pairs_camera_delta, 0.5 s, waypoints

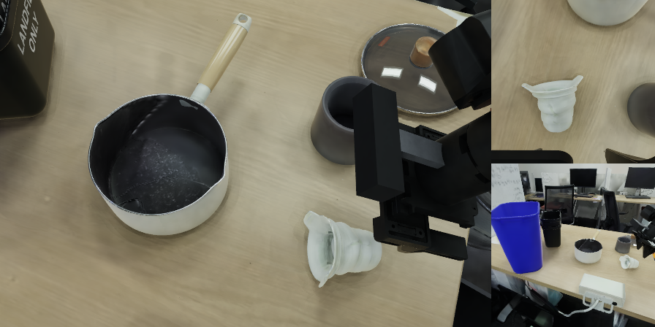R 175 55 504, -43 37 82, 7 -89 44, 74. Camera 559, 1 -46 -89

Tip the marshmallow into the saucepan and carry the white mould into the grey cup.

position x=-6 y=+14 z=-11 rotation rx=-0.8 ry=-0.2 rz=-4.6 grip=-1
